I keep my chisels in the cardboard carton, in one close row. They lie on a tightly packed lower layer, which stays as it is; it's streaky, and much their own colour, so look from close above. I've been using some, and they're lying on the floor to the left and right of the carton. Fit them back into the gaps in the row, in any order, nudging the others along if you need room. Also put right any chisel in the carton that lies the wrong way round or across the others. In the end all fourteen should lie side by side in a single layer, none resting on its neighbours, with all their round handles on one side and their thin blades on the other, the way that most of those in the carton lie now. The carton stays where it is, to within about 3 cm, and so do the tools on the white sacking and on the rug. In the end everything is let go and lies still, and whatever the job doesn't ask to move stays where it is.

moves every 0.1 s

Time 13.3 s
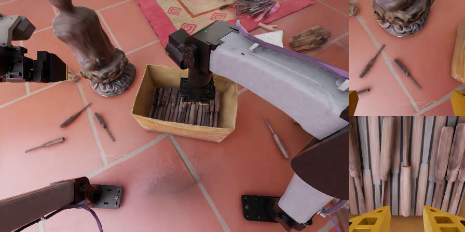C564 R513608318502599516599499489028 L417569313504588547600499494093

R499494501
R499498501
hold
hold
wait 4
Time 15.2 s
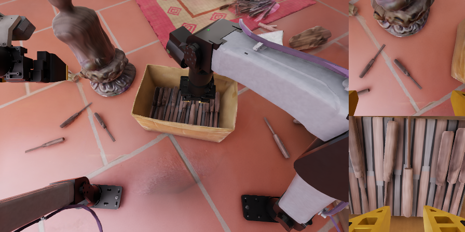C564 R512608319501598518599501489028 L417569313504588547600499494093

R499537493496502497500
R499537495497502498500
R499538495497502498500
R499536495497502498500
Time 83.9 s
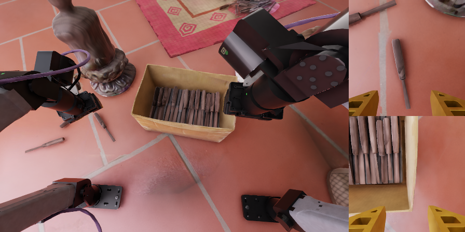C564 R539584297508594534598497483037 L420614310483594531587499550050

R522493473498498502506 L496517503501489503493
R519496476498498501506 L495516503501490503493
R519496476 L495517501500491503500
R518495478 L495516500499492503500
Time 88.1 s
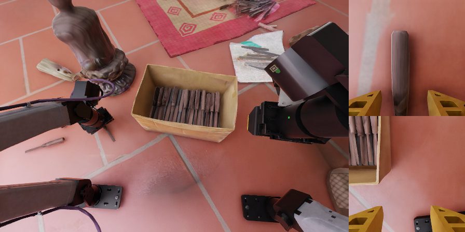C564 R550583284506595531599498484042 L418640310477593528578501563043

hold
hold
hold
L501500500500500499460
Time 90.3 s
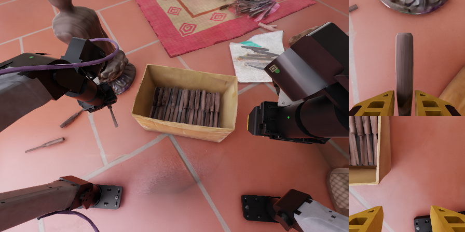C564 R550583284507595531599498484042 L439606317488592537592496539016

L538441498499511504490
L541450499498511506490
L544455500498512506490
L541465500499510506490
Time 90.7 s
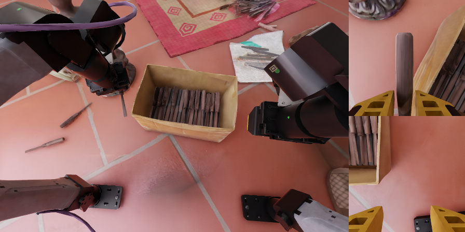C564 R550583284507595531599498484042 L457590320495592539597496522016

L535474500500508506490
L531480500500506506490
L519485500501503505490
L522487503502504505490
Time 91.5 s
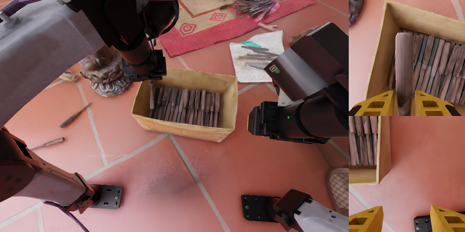C564 R550583284507595531599498484042 L480584323500592539600498504016

L528497506504505503490
L536498508504506503490
L529498506504505503490
L526506506504505503490
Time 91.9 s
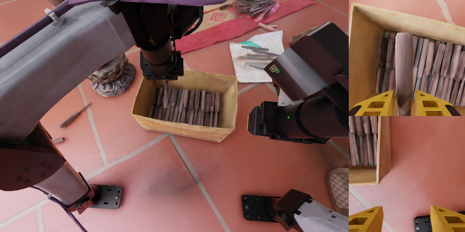C564 R550583284507595531599498484042 L491587324502592539600499497016

L523513506504505503490
L529519509505507502490
L526516509506506501490
L520524508506505501490
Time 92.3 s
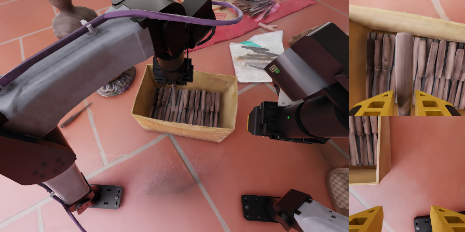C564 R550583284507595531599498484042 L497592325503592538600500492016

L514530507506504501490
L513534508506503501490
L514521508507503499490
L514513509508502497490
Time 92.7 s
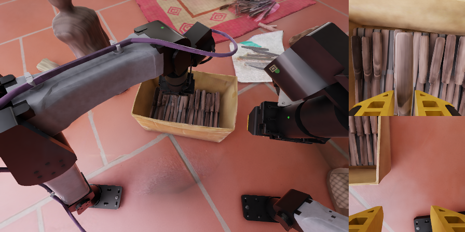C564 R550583284507595531599498484042 L499606325502593537599502488016

L511512509508502497490
L508514507507502499490
L507509506507501499490
L507503507507501498490
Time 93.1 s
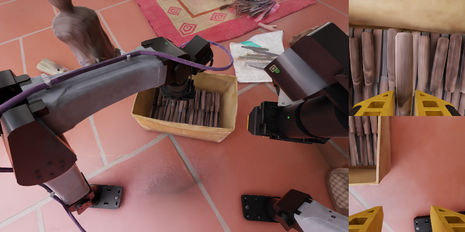C564 R550583284507595531599498484042 L499613325503593538599502487016

L507501506507501498490
L506500505506501499490
L505499505506501499490
L505499504506501499490
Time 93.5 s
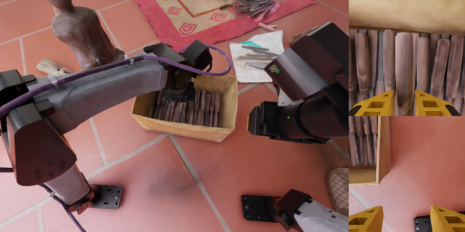C564 R550583284507595531599498484042 L500616326504592539599501487016

L504501503505501500490
L504498503505501500490
L505494504505500499490
L504493504505500499490
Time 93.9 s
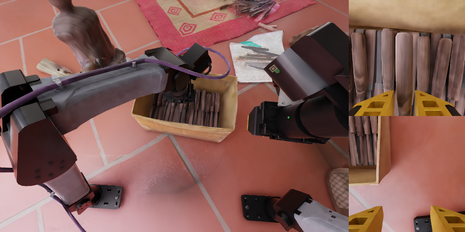C564 R550583284507595531599498484042 L500618326505592539599501487016

L504493503505500500490
L503494503505500500490
L503493502505500500490
L502494502504500500490
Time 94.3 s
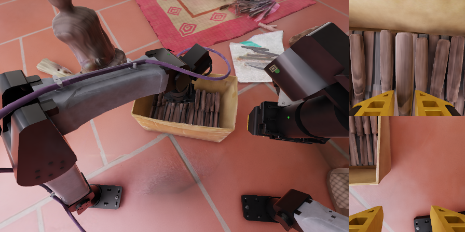C564 R550583284507595531599498484042 L501618326505591540599501486016

L501493502503500500490
L500494502
L499494502
L500494501
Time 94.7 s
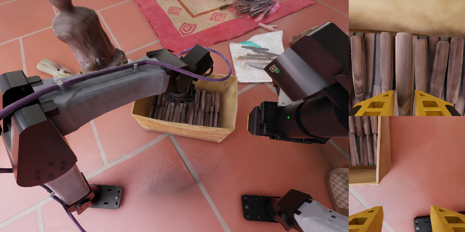C564 R550583284507595531599498484042 L501618327504591542599502486016

L501495501
L501495500
L501495501
L501495500
L501495500
L501496500
L501497500
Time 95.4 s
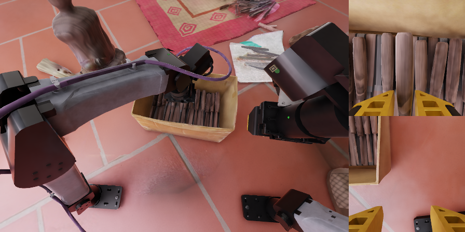C564 R550583284507595531599498484042 L501617327505590542599501486016

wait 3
L503505499
L505509498
L506512498
L506514498500499500490
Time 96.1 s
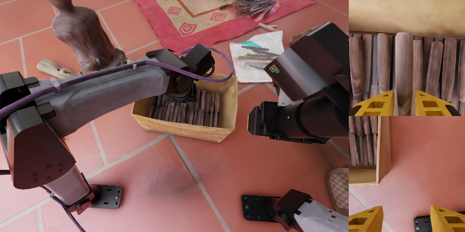C564 R550583284507595531599498484042 L502616326506590543599500485016

L504518498
L502519498
L499522498498497502490
L497525499498497503490
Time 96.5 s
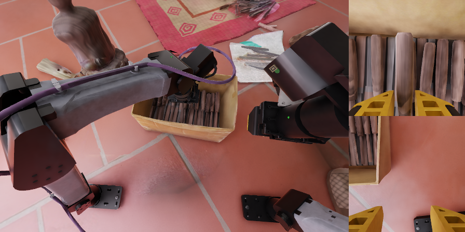C564 R550583284507595531599498484042 L504616326508589544599499485016

L496527499498497503490
L496527498498498503490
L496525498497498503490
L497522498497498503490
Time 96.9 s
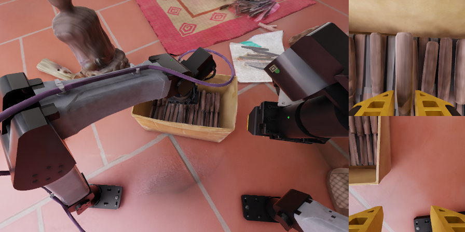C564 R550583284507595531599498484042 L504618326508589545599499485016

L497520499498498503490
L497520499498498503490
L497520499497498503514
L497519498497498503500
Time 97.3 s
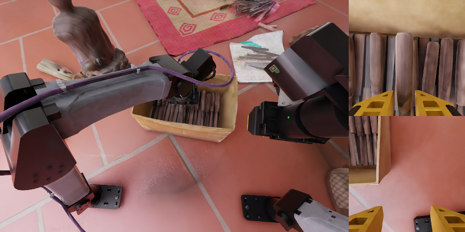C564 R550583284507595531599498484042 L504619326507589545599499486023

L497517498497498503500
L497514498498499503491
L498509498498500502490
L499503499499500501494
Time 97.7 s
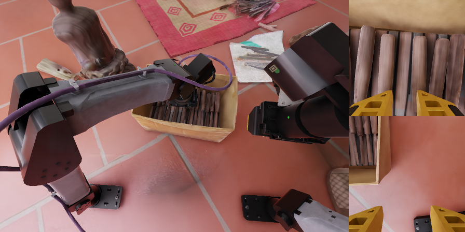C564 R550583284507595531599498484042 L503623326505590543599501487020

hold
hold
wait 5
L500494499
L500487499
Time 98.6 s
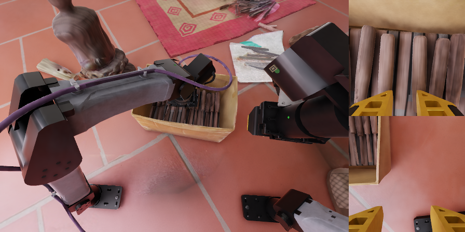C564 R550583284507595531599498484042 L503623326504590543599501487020

L494470498
L490453497500501500500
L482436495500502500500
L474421492500503499500
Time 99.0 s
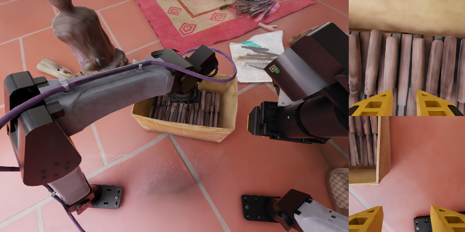C564 R550583284507595531599498484042 L503617326503591542599502487020

L476432492501503498500
L466432490500505498500
L458437485498507500500
L452449482497509500500
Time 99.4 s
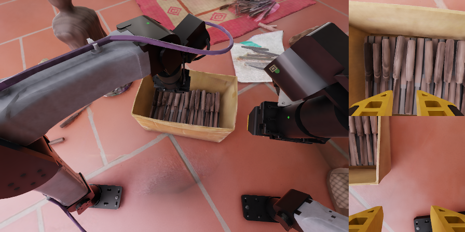C564 R550583284507595531599498484042 L493598325504590543599503485020

L450458481498510498500
L450469478498511498500
L464483480497510499500
L467493481496511499505
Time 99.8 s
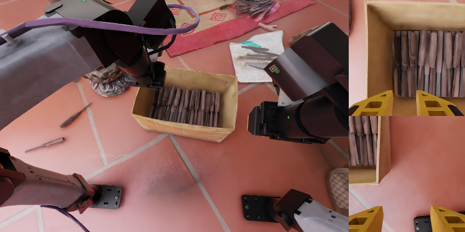C564 R550583284507595531599498484042 L480590322505590542598503481020

L466500481497513499505
L458501480497513498500
L469493486500511496500
L474491490502512494500
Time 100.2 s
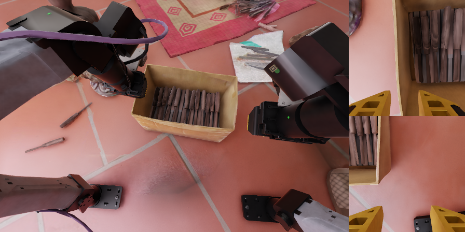C564 R550583284507595531599498484042 L466593317505593536596505474024

L474496489502513494500
L466502487501514495500
L475498490503512495500
L478497490504513494505
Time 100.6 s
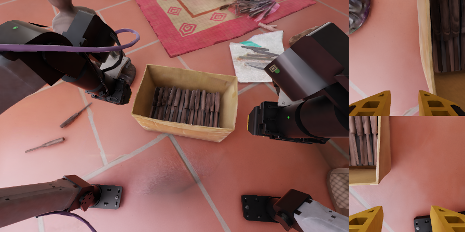C564 R550583284507595531599498484042 L454596314506594533595505468025

L477499490503514494505
L469503488502514494500
L477499491503512495500
L479500490504514495500
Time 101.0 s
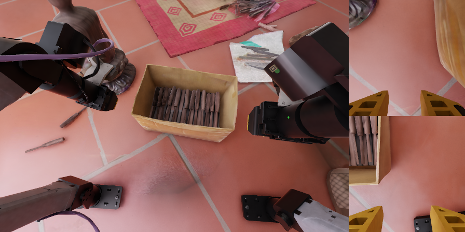C564 R550583284507595531599498484042 L442599311509595530593503463029

L478501490504515495500
L470505488503515495500
L478501491504514495500
L481501490505515495500
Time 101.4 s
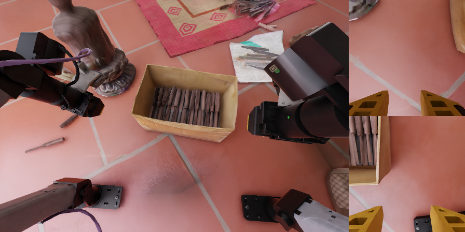C564 R550583284507595531599498484042 L431602308511595528590502457029

L479503489505516495500
L471505487504516495500
L480502491505514496500
L482502490505516496506
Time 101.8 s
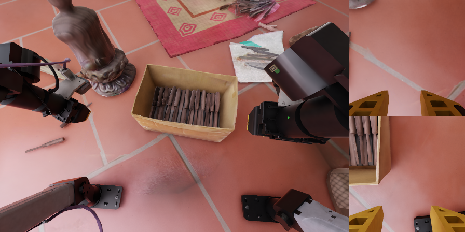C564 R550583284507595531599498484042 L420605305513596526588501453029

L481505488504517496506
L472508486503516495500
L481507489502514496500
L483509490502516495500
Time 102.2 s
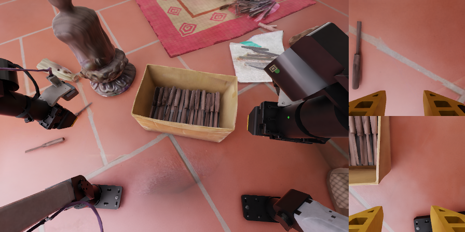C564 R550583284507595531599498484042 L407608303514595526583503445034

L482510489502516495500
L474512486501515495500
L483509488501513495500
L484508490502515495500
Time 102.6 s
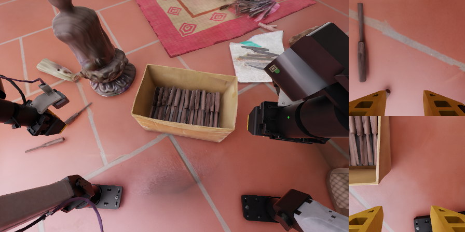C564 R550583284507595531599498484042 L397613299516596522579501438034

L481506490503515495500
L473507489503514496500
L480502493504512496500
L480500495505513497506
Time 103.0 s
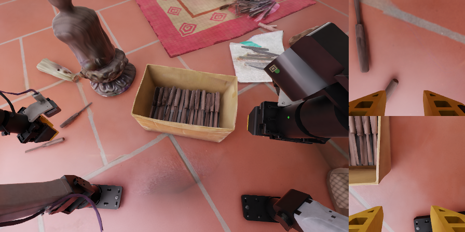C564 R550583284507595531599498484042 L387618295519597518573498432035

L476501495505513497506
L470503493505513497500
L477502494504511497500
L482500496505511498500
